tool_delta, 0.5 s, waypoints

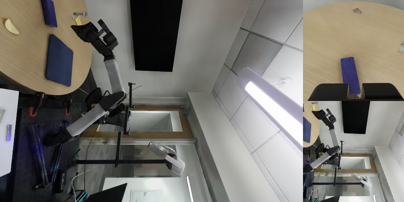R -549 403 -538, 21 66 -72, -95 -4 -32, 0. Camera 532, -97 -3 -24, 3 -100 0

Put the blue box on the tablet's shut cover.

R473493540513500494574
